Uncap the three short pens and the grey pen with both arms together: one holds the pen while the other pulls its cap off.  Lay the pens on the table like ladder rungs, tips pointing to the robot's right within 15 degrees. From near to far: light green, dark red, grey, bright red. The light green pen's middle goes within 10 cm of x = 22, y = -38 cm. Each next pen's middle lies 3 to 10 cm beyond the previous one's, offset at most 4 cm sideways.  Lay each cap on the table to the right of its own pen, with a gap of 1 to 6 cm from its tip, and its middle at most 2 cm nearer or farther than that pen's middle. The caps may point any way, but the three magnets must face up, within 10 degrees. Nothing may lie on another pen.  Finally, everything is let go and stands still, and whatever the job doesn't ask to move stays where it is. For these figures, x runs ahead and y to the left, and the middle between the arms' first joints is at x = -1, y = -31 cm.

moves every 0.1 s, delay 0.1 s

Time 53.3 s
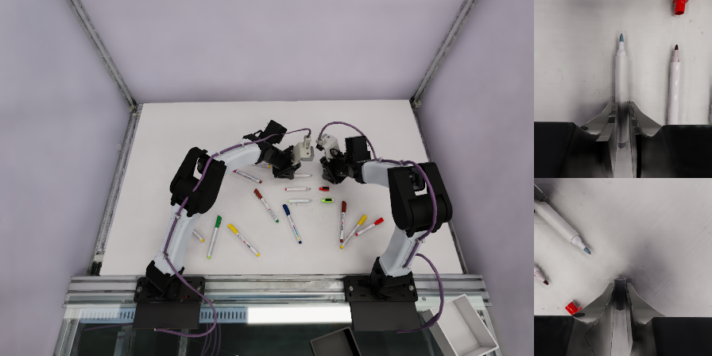C560 R545736391450571549570500571011 L520738388570571500500500400011

R501503498 L500502496
R501503498 L499502498
R501503498 L499502498
R501502498 L499502499
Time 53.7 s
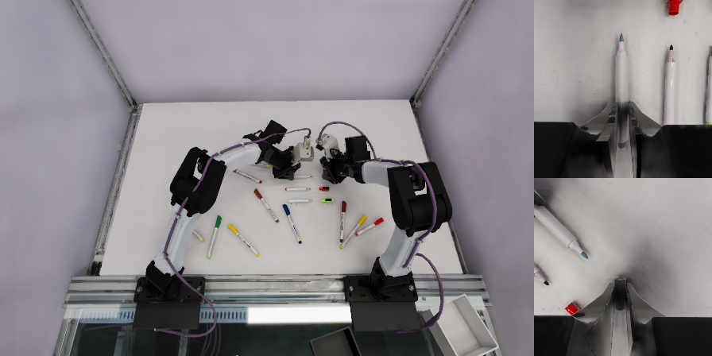C560 R545736391449571549570501571011 L520738387570571498499498400011

R501502498 L499502499
R501502498
R501502498
R502502498
R501502498
R501502498
R501502498
R502502498
R502502498499500500528 L499501500500500500528
R501502498499500500528 L499502500500500500528
R500502498499500500525 L499501500500500500525
R503502499 L499501502
R503502500 L498501502
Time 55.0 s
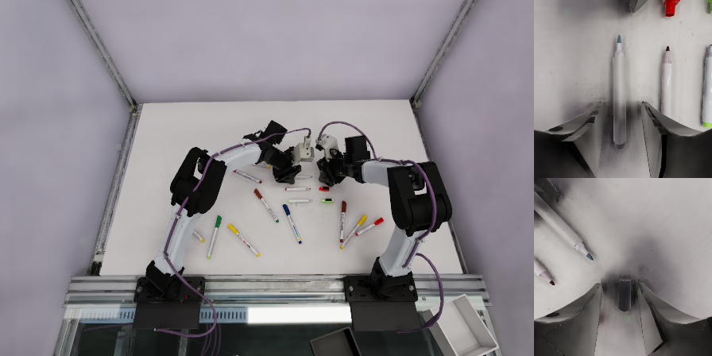C560 R544736390447571547569503573037 L521738387570571497499497400038

R504502500 L498501502
R503502500 L498501502
R503489501504501498500 L499489502503499499500
R503475502508501499500 L500478503505499498500
R502466500509502501500 L499465503507499497500
R502456498511502503500 L499453503508499495500
R493440500506506517500 L493446501506492498500
